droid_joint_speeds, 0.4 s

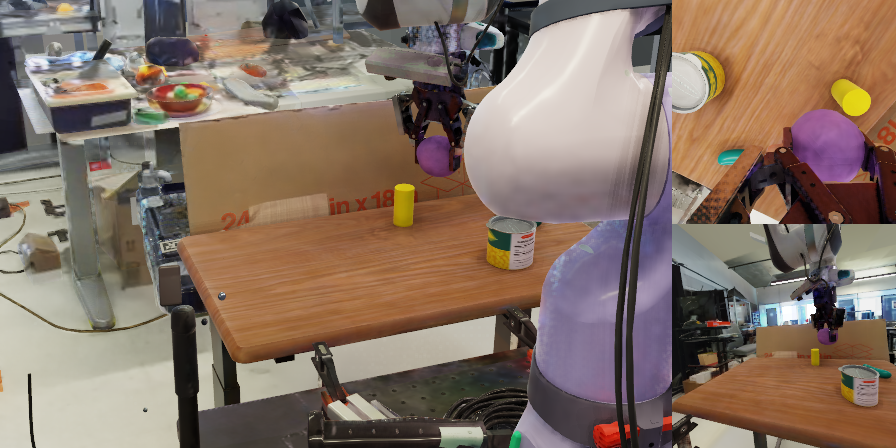R joints -7 28 -3 -106 -1 134 45, 632 -116 106, -1 -2 -100, 80 59 -2, 54. Camera -579 413 581, 88 -27 -40, -29 -96 0

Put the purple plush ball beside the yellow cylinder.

[-0.04, 0.05, -0.01, 0.05, 0.01, -0.01, -0.03, 0.83]
